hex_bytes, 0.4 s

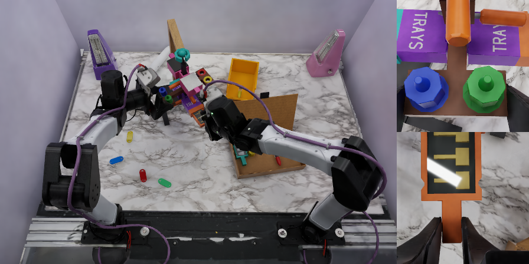R 48 806 485, -40 62 67, 85 -2 53, 14. L -100 764 570, 80 26 54, 56 0 -83, 71. Camera 936, 1 87 50, 100 -1 0

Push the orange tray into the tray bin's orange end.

857808872800800800FE58057E28028257FE829508
